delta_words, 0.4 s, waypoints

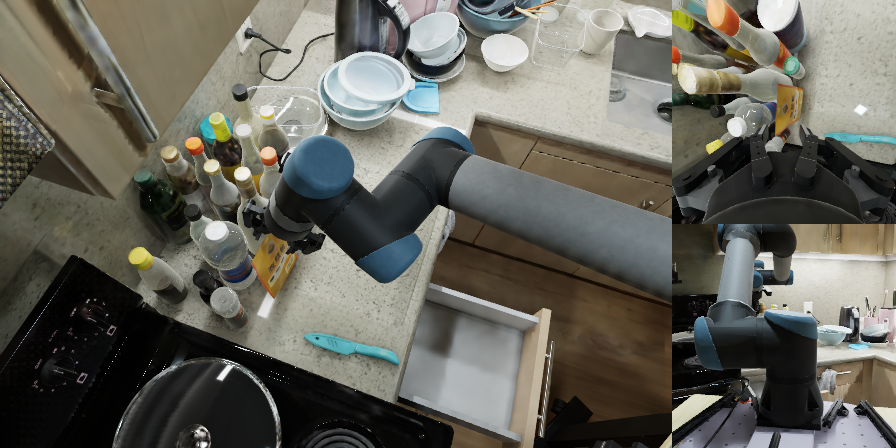R -113 677 326, -32 94 12, 89 34 -31, 50. Camera 901, -1 88 47, 100 1 0

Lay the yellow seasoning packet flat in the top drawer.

R left 8 down 3 tipaway 0 close 2
